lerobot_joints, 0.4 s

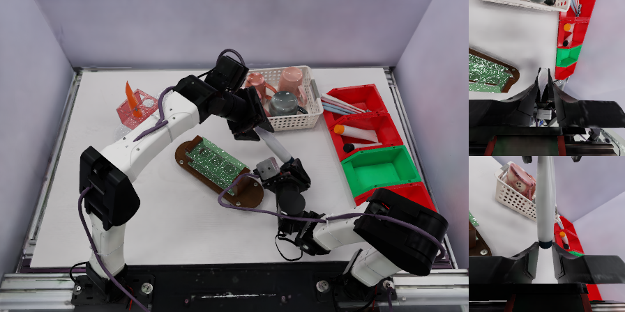R joints 54 87 16 66 54 -37, 293 -155 126, 100 0 -5, 3 -76 65, 27. L joints -40 113 113 -51 15 -58, 332 -73 227, 28 -59 -76, 11 -77 63, 42. Camera -173 2 946, 52 -1 -86, -1 -100 0
{"right_j1.pos": 53.8, "right_j2.pos": 86.8, "right_j3.pos": 15.7, "right_j4.pos": 65.9, "right_j5.pos": 54.3, "right_j6.pos": -36.9, "right_grip.pos": 30, "left_j1.pos": -40.3, "left_j2.pos": 113.4, "left_j3.pos": 113.1, "left_j4.pos": -51.4, "left_j5.pos": 15.2, "left_j6.pos": -58.1, "left_grip.pos": 45}

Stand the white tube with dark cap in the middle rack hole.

{"right_j1.pos": 53.8, "right_j2.pos": 86.8, "right_j3.pos": 15.7, "right_j4.pos": 65.9, "right_j5.pos": 54.3, "right_j6.pos": -36.9, "right_grip.pos": 0, "left_j1.pos": -40.5, "left_j2.pos": 113.7, "left_j3.pos": 111.5, "left_j4.pos": -49.6, "left_j5.pos": 14.2, "left_j6.pos": -58.9, "left_grip.pos": 45}
